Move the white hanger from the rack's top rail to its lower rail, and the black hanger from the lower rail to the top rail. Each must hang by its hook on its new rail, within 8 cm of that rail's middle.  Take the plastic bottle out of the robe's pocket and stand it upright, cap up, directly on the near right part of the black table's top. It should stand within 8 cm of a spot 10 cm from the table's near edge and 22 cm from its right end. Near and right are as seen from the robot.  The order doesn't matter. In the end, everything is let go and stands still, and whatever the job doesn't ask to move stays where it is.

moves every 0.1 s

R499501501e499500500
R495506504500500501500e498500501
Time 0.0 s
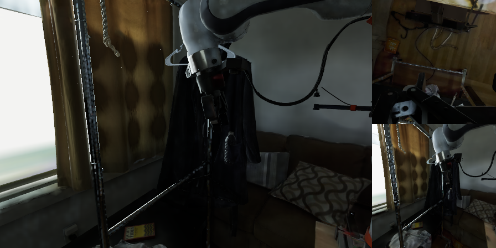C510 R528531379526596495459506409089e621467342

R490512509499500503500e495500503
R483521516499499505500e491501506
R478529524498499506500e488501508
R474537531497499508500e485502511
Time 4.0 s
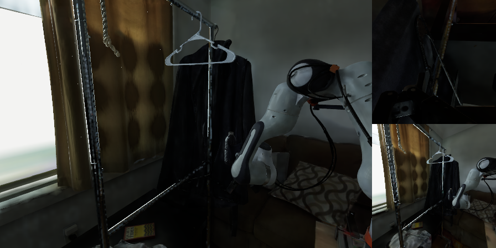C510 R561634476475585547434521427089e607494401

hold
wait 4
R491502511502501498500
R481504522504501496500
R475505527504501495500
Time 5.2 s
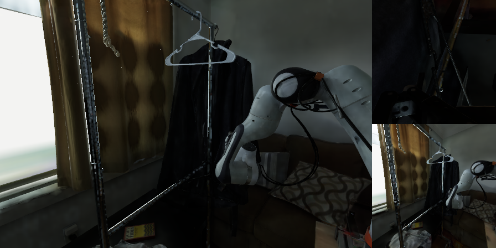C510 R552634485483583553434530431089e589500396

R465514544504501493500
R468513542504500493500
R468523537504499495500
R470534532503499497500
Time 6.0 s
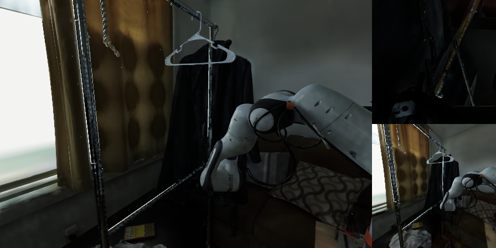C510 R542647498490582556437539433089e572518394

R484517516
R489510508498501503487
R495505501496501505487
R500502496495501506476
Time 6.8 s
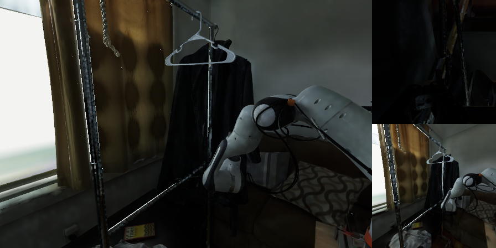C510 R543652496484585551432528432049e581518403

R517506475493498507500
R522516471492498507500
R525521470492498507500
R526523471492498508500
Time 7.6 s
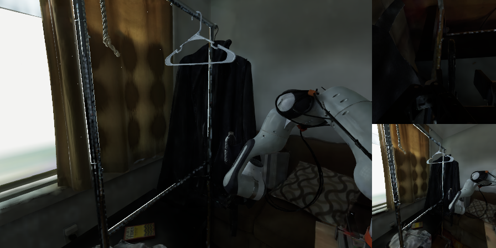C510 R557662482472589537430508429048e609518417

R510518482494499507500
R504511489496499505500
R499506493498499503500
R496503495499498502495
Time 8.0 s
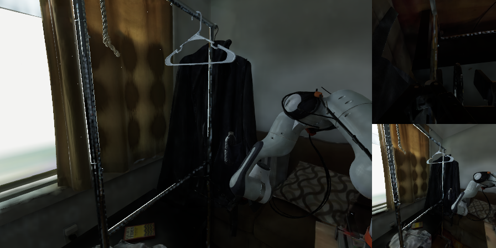C510 R561666478468589533430501429047e619521420

R495502495500498501495
R496503496500498501460
R498503497500499501460
R499504498500499501461
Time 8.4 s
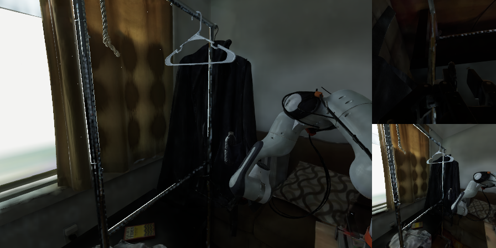C510 R560666477467589533430501429026e619521420

R500504498500499501470
R500504498500499501480
R500503499500500501489
R500502499499501500494
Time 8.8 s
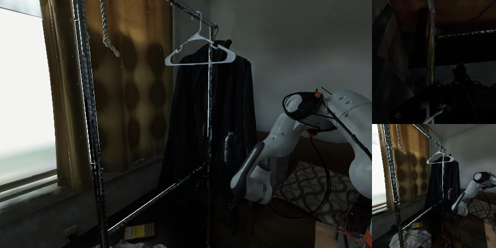C510 R560666477466588533431501427006e620522420

R500502499499501500495
R500502499499501500495
R500502499
hold
hold
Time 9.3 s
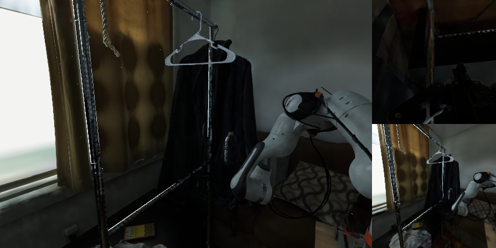C510 R560666477466588533431500428006e620522420

hold
R497489501
R494477502
R493467498
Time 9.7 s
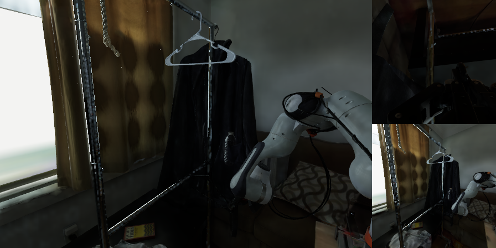C510 R560666477466588533430500428006e620521420

R493457494
R500456479
R509459466497499497495
R512469466497499497495e499457478
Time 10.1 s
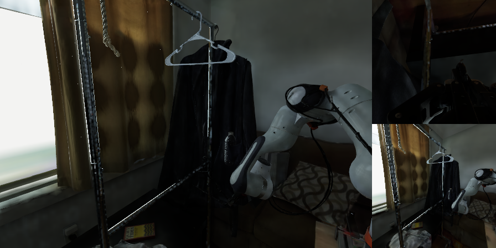C510 R558658473466588533430499429006e619514417

R521474463497499496495
R527476463497499496495
R530478464498498496495
R532467460496498493495
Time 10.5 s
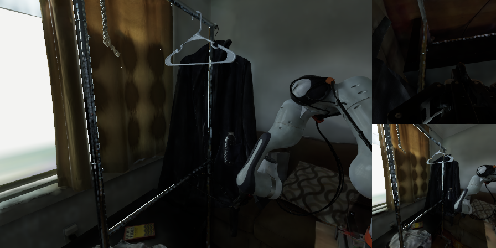C510 R564655463469591529430498429006e620506412

R532457456493497490495
R530446452490497486495
R529437451487497483495
R519444464491498487495
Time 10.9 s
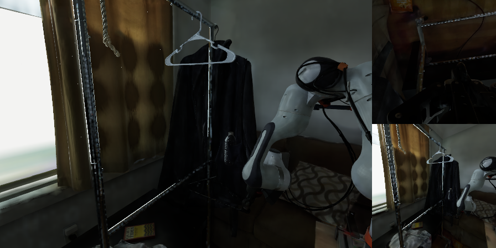C510 R573647450480596517431498427006e616492401

R508453478496499493495
R502469486
R506484492
R507492495
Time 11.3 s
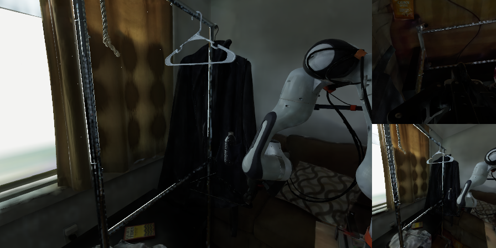C510 R574639446483597516431500427006e612483389

R504494498
R500492499
R498492500
R498494499
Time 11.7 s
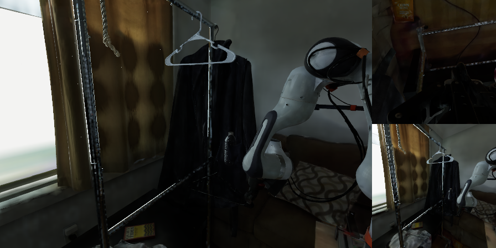C510 R575638446483597515431499428006e612482388

R499496499
hold
hold
R501502500
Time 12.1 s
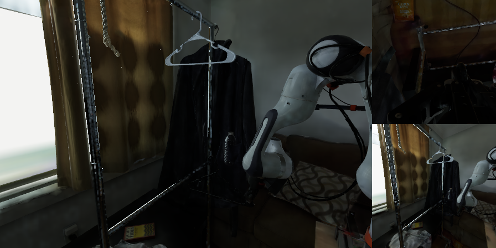C510 R575637446483597515432500427006e612481386

R500502501
R500502501
R500502501
R500502501
R500502501
R500502501
R500502502
R500502502
R500502502
R500502501
R500502502
R500501502
R500501502
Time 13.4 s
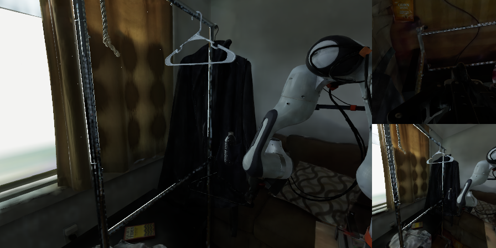C510 R575637445484598515432500427006e612481387

R499500502
R499500502
R498500502
R498500502
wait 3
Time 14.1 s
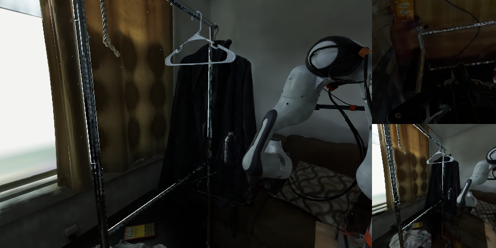C510 R575637446483597515432499427006e611481387

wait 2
R500488488497498496495
R499483483496497495495
R497465467492496490495
R493446456489495487495
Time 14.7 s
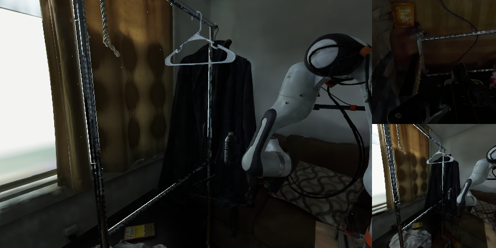C510 R575636443489599510436501424006e609479381

R493432445486496484495e525461417
R496441453490499488495
R497438454491500489495
R501440454490500487495
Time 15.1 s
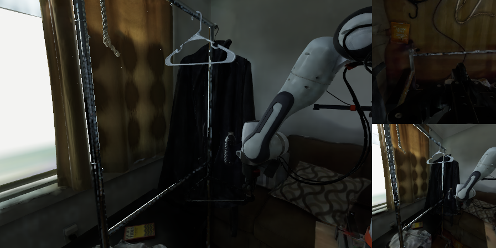C510 R571620431502600498440500420006e613471364

R499435452489499485495
R492428454490498484495
R488423457491498484495
R487422460492499484495
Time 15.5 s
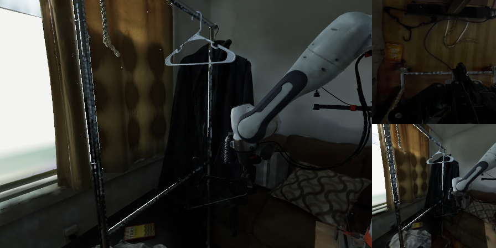C510 R567601418516598486444497417006e620468353

R489423463493500485495
R490424467494500486495
R491424469495501487495
R491423470495502488495
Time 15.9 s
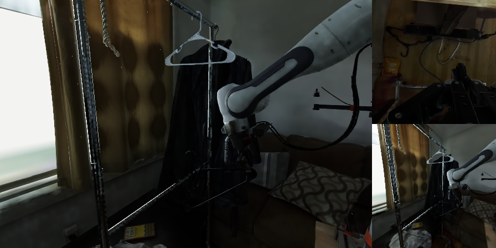C510 R562580409528594480447498415006e623467348

R491422471496502489495
R490421472497503491495
R490419475498503494495
R491418478499504496495
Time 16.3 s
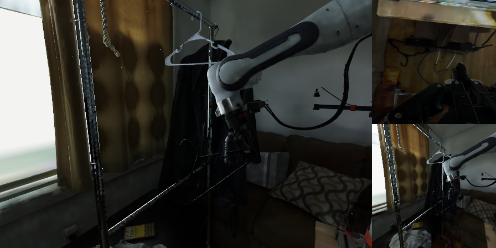C510 R558558403534591477448498415006e624467345

R491417482501504499495
R491417486503504502495
R489417490506504507495
R487417493508504510495
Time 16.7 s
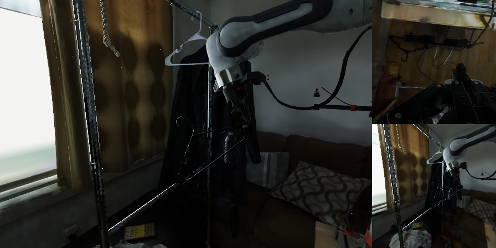C510 R554535401529594481448498414006e627467342

R486418496510504513495
R485419497512504516495
R485420498512505517495
R485420499512505518495e512502483
